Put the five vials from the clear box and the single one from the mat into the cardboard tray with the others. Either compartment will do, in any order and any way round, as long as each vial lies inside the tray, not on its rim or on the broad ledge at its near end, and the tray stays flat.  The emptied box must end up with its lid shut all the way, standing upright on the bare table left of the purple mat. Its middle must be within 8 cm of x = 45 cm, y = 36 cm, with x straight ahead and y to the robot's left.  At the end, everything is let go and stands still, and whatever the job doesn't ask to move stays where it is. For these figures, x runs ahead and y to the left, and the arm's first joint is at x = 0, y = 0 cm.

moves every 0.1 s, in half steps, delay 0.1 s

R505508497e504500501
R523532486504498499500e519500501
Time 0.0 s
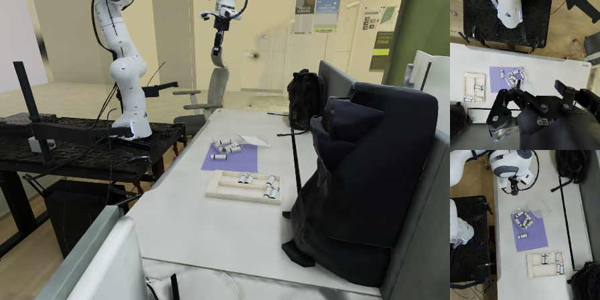C525 R488526590478597511506490599083e384458574

R546570469508498498500e539500500
R571616446513496495500e563502496
R586660426517494494500e588504489
R589696406523494492500e607510480
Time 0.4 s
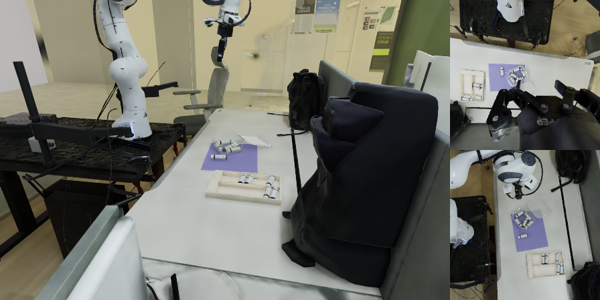C525 R494536585480597513505488599083e389458574

R583722390524496490500e618516467
R565736376524498488500e622524452
R541742365521500484500e618532436
R514736364518502483500e606538425
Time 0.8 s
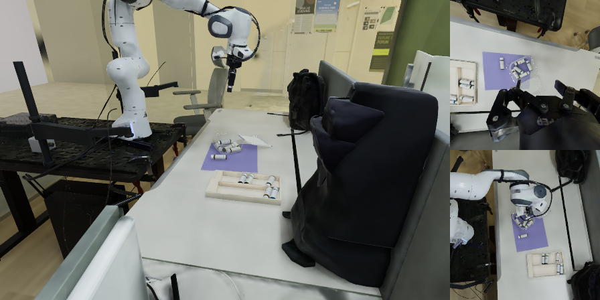C525 R506569567485596523503478597083e405461569

R490724368516502481500e591542412
R472704383513502480500e575546408
R460678403510502481500e559544410
R456646427506502482500e541540421
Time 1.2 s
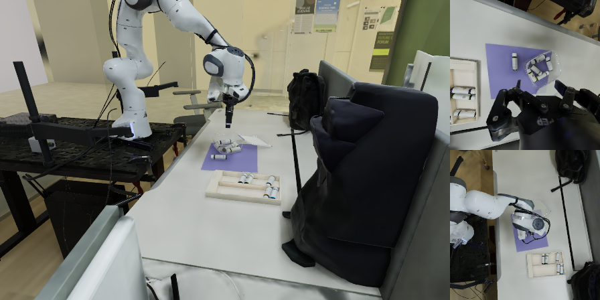C525 R503604545492595530503470595083e420467556

R462610448504502484500e527532437
R473568470501502489500e514522459
R491530488500500492500e505510480
R502506499500500494500
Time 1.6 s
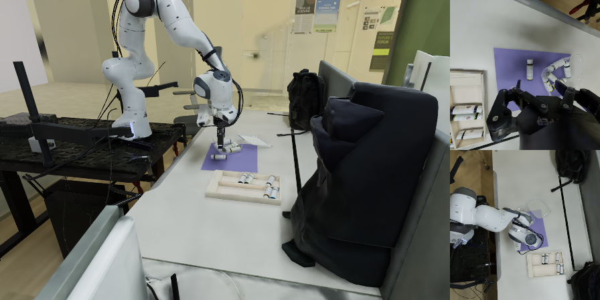C525 R496622536497595532503468595083e425472546

R507494504500498494500
R507492504500498494500
R506492500
R504494499
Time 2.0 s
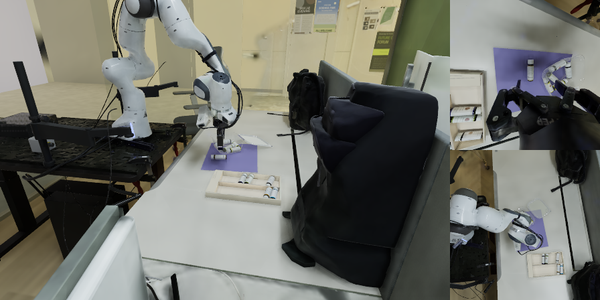C525 R496623536498595532503468595083e426473545

R502494499
R498496501
R496496501
R496496501
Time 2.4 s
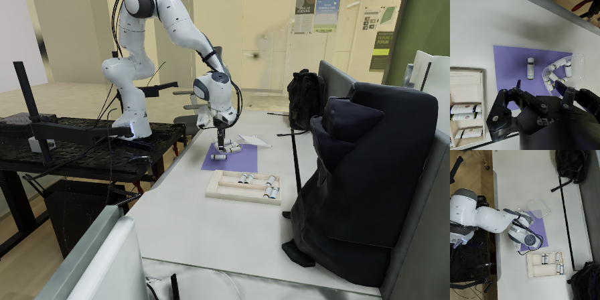C525 R497623536500595532502468595083e426473545

R496496501
R498496501
hold
hold
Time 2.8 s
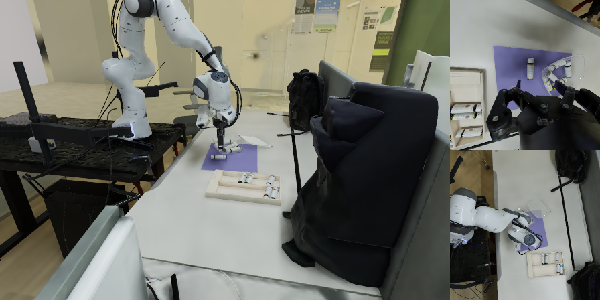C525 R496622536500595532502468595083e425472545

hold
hold
hold
R498512501500500500460
R496522501500500500460
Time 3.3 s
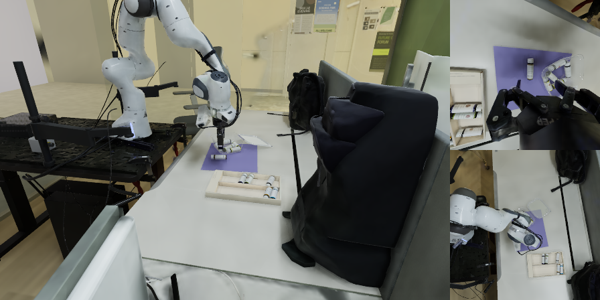C525 R496622536500595532502468595081e425472546

R494532502500500500460
R494540502500500500461
R496544501500500500471
R499548502500500500480
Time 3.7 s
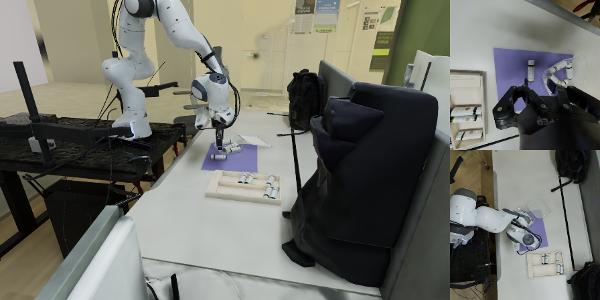C525 R495625536500595531502469595046e426473545

R501552504502500501490
R503558505
R505562505
R510560506
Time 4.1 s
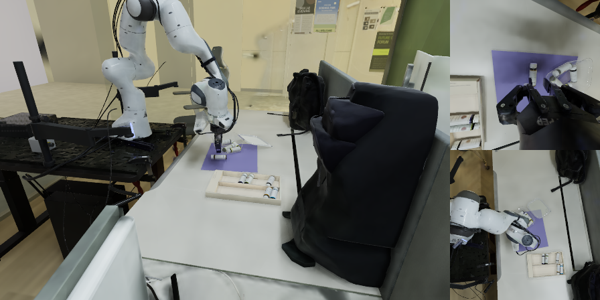C525 R493630537500595531502469595031e428476543

R514554505
R515546502
R515540502
R515530500
